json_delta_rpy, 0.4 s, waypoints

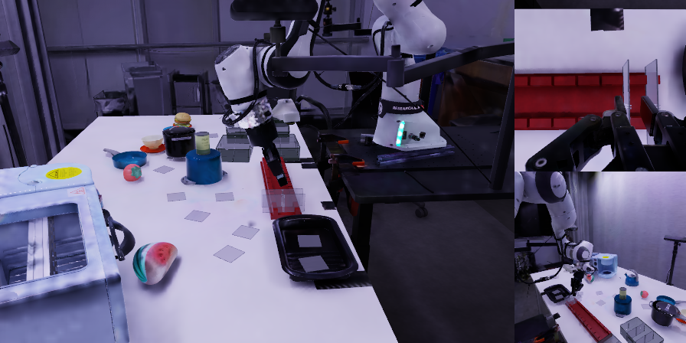R 390 293 91, -39 -1 -92, -1 100 0, 22. Camera 500 1313 534, -4 -92 -38, -100 5 0

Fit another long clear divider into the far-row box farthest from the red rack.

{"arm": {"position": {"x": 3.9, "y": 3.3, "z": -15.4}, "rotation": {"roll": 0.3, "pitch": -1.3, "yaw": 0.1}}}
